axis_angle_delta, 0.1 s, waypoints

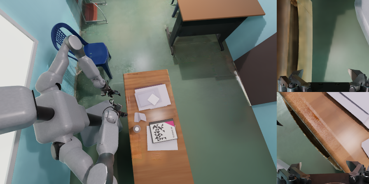R 359 -100 328, 25 18 -95, 57 -82 -1, 87. L 354 98 165, 25 -34 -91, -89 29 -36, 87. Camera 424 -282 1364, 13 26 -96, 90 -44 1

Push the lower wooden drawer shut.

done
